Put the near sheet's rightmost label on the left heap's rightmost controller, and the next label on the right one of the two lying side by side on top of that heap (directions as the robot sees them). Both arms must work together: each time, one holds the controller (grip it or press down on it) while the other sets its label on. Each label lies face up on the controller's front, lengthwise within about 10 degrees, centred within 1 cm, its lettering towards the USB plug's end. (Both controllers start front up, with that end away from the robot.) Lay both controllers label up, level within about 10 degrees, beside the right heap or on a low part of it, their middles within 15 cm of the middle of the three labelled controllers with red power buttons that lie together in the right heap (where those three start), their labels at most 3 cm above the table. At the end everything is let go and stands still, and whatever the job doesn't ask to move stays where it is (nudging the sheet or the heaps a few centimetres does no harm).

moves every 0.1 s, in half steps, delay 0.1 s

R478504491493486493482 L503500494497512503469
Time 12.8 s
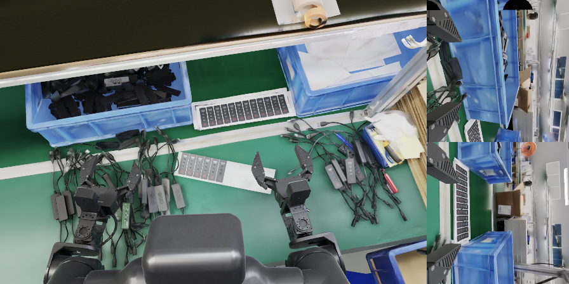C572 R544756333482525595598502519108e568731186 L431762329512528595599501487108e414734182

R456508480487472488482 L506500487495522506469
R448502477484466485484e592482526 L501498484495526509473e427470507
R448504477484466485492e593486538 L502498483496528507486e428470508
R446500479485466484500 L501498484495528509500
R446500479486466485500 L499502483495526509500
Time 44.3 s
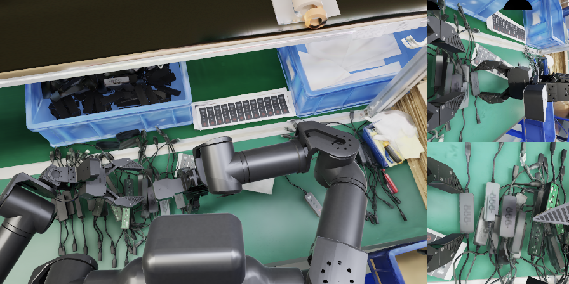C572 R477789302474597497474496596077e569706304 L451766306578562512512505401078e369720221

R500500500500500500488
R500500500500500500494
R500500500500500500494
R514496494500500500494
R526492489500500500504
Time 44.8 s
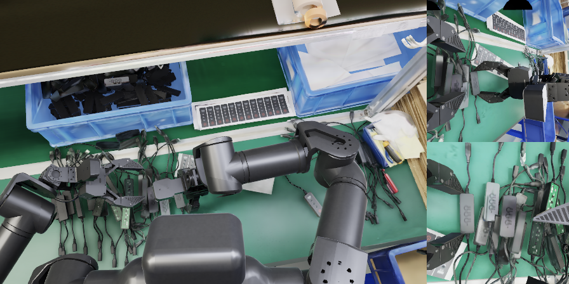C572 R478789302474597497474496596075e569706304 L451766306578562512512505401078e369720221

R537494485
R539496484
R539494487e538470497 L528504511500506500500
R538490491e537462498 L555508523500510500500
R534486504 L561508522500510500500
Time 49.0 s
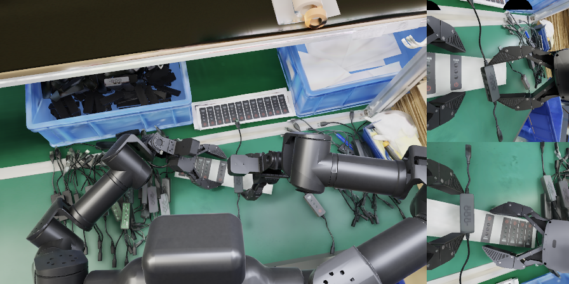C572 R523779310469595499498500600075e612687278 L509786319578561488479508403078e403745263

L500506497
L499504499
L499504499
L499504499
L499504499
L499504499
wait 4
L499502499499498501494
L499502499499498501494
L500502500500500500488
L499504501500500500489
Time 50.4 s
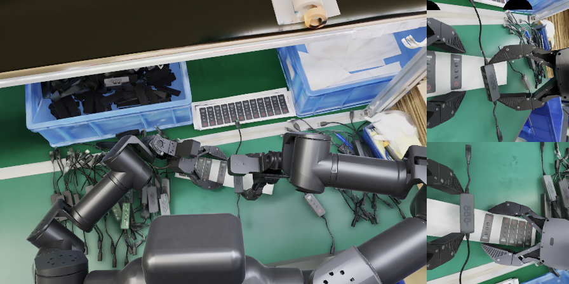C572 R523779310469595499498500600075e612687278 L509786318578561489480508402074e404745262

L499504501499498501491
L499506501499498501494
L499504501499500501494
L499504501500500500494
L499488501500500500504
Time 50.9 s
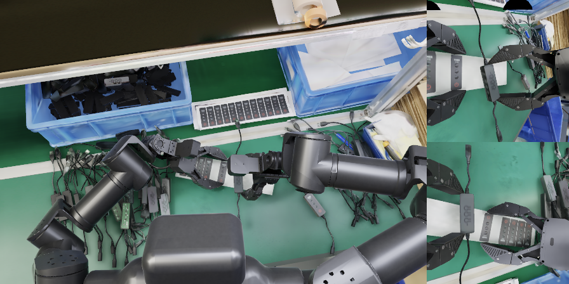C572 R523779310469595499498500600075e612687278 L509786318578561489479508402071e403745262

L497470500
L505444486496486502500
L516426474493474499500
L525418458493470496500
L523420456491468498500
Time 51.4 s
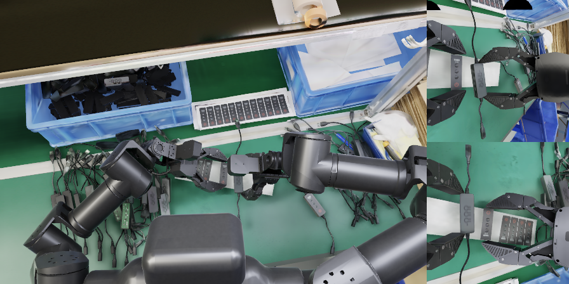C572 R523779310469595499498500600075e612687278 L511777314578562496492503400071e402746259

L515446471496482496500
L509472490
L499494504
L500492506
L500492506
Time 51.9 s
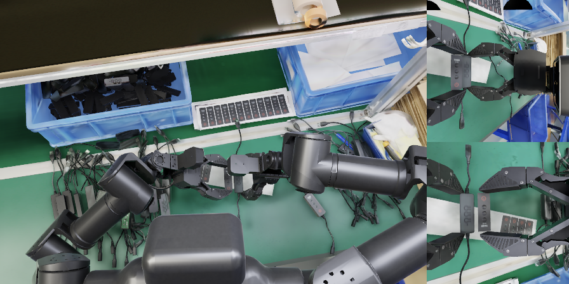C572 R523779310469595499498500600075e612687278 L513770309579561502503500400071e403748254

L500492506
L500494503
L501496501
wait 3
L514500499
L525502499501500501500
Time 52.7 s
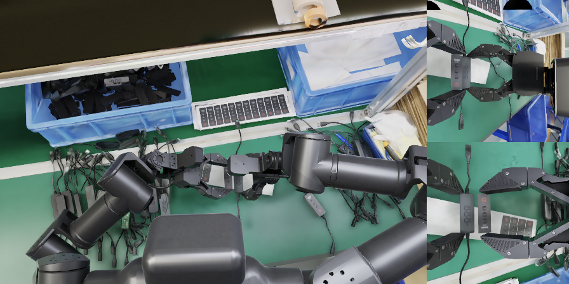C572 R523779310469595499498500600075e612687278 L514769310579561503503500400071e404748254

L527508497
L521508497
L513508498501500501500
L510510498
L510514498
